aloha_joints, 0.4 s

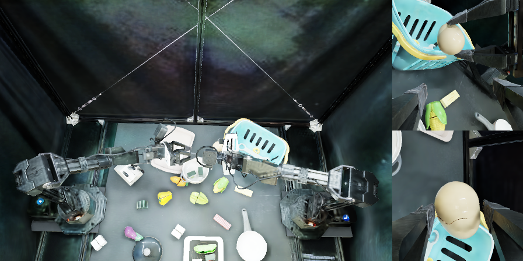R joints -17 -7 21 -38 49 -3, 212 -95 215, 58 34 -74, 79 -1 62, 42. L joints 29 -3 40 33 -30 -69, 183 15 229, 22 -96 -19, -68 -29 68, 60. Camera -224 22 1237, 44 -2 -90, 2 -100 3
[0.500, -0.060, 0.694, 0.570, -0.520, -1.210, 1.00, -0.288, -0.115, 0.359, -0.663, 0.851, -0.049, 0.69]

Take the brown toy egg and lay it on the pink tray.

[0.517, -0.027, 0.630, 0.599, -0.516, -1.268, 1.00, -0.265, -0.085, 0.308, -0.705, 0.830, -0.079, 0.52]
